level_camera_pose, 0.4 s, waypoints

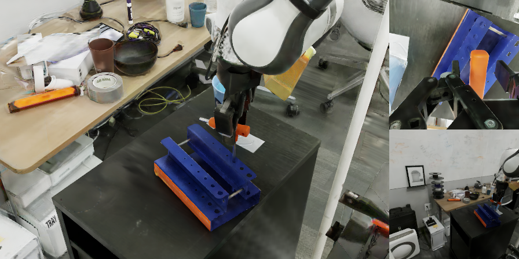R 72 574 660, 0 100 0, -44 0 -90, 50. Camera 735, 0 65 76, 100 0 0
R518643415500600500456500410050

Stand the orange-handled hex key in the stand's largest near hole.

R518643415500600500456500410010
